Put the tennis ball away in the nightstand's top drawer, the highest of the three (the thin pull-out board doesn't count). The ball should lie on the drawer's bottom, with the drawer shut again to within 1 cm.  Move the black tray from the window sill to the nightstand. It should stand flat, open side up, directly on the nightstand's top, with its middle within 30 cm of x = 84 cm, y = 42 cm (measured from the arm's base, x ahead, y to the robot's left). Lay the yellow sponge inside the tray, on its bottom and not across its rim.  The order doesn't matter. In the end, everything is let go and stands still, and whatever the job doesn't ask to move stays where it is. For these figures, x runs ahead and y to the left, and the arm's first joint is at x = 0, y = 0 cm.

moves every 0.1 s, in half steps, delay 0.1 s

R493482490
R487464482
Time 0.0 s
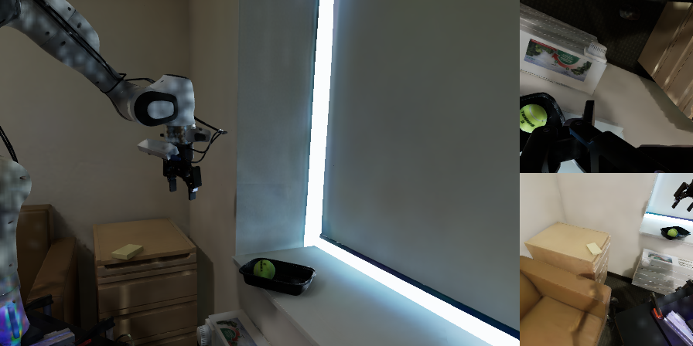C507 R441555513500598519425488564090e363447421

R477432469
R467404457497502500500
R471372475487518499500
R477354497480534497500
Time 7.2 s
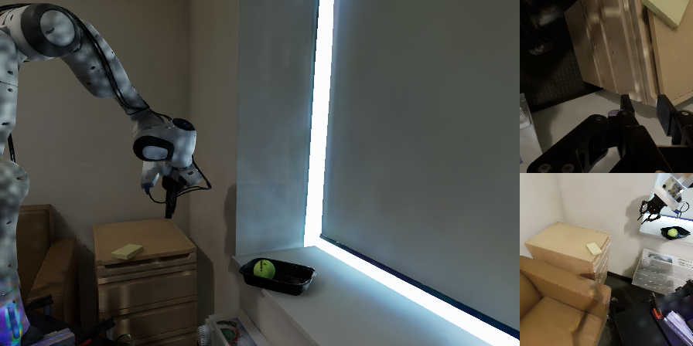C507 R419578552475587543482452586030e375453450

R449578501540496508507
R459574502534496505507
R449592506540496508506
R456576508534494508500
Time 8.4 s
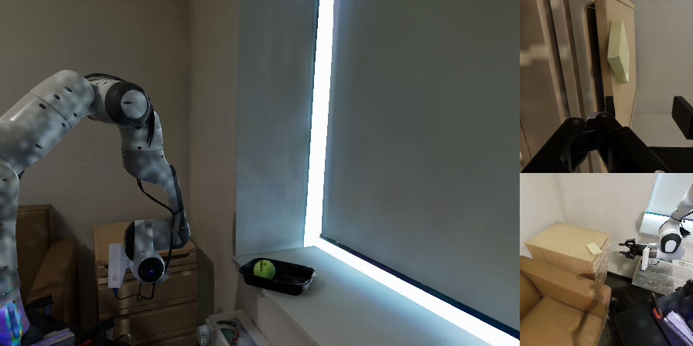C507 R388620562458518589499402519059e406491478

R437638567565498522500
R443624567563496522500
R455600560555494518500
R464582551547494515500
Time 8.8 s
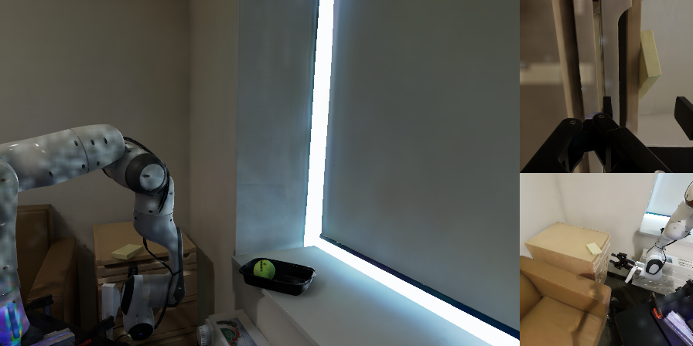C507 R379639571459486590510401489062e414531485

R474552533533494509500
R479526519520492505500
R482506507511490503500
R483494503507490501500
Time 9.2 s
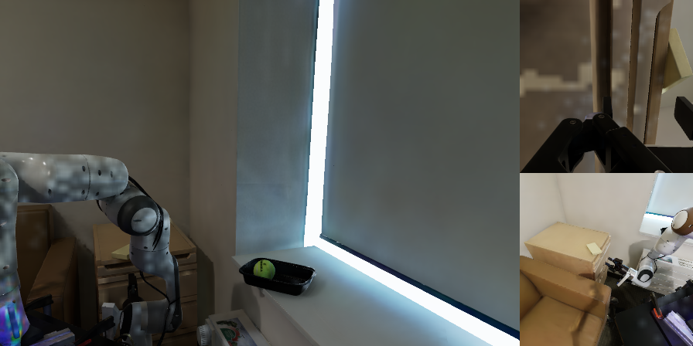C507 R377649576461471587513404474062e410554483

R482490499504490504500
R479490496503490506500
R480496495501492504500
R484500496500494503500
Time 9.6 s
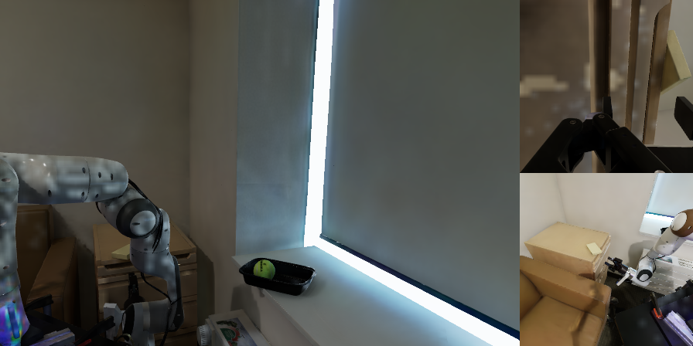C507 R377648577459469586513405472062e410555483

R491502497
R497500497
hold
hold
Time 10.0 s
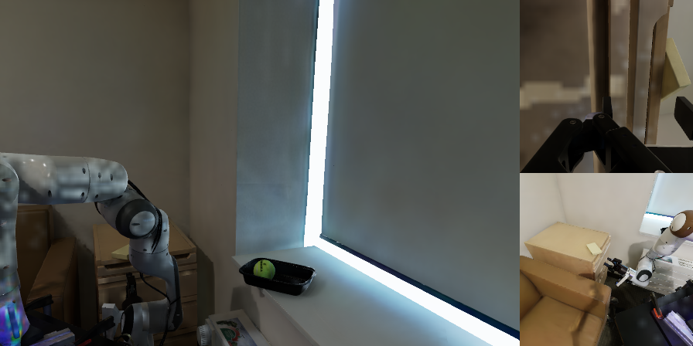C507 R375648576457468585515405472062e409556483

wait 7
R503500508
R504500518501502499500
R499500527
R493502533
R486504534e472506520
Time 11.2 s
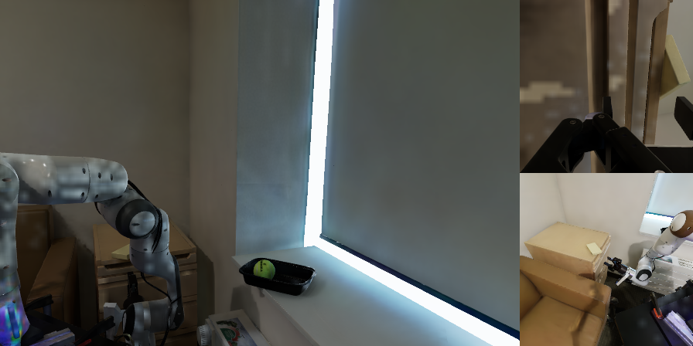C507 R376647578457467584514406471062e409556483

R482510536e468508522
R479512536
R481512531
R486512528
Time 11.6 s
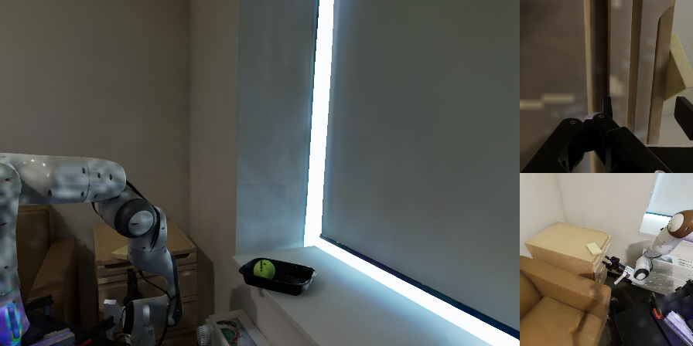C507 R373646581457467584515406470062e407556485

R492512526
R495510526e473500519
R495508526494504500500e472498520
R492504520
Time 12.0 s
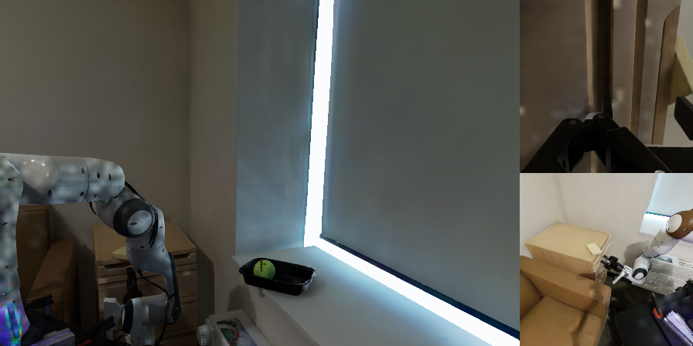C507 R373646584458466584515406470062e405556486

R490496516
R496486510
R500476508
R502478507
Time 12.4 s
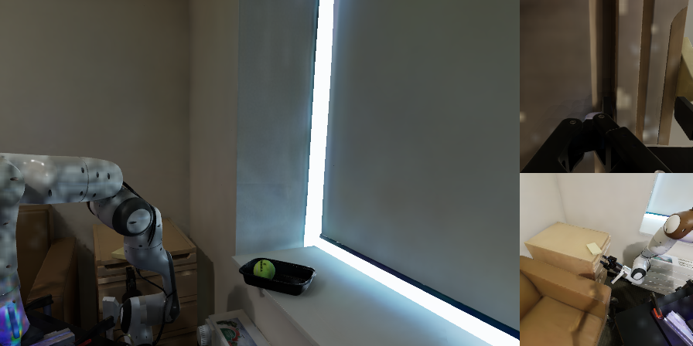C507 R371645585458466584515406470062e403556488

R500484506e490468519
R500488503e489472517
R499490501
R499490501
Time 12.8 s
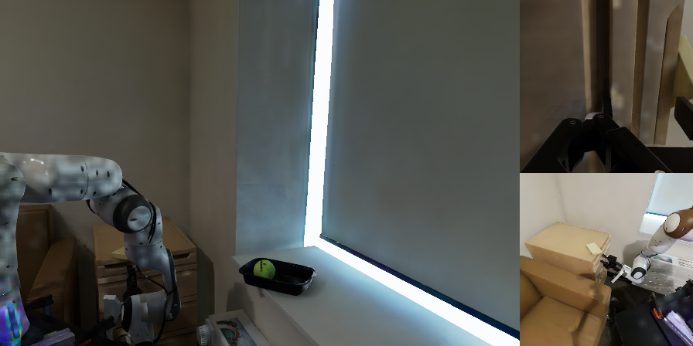C507 R372644586458466584515406470062e403555489

R499490501
R499490501
R499490501
R499490501
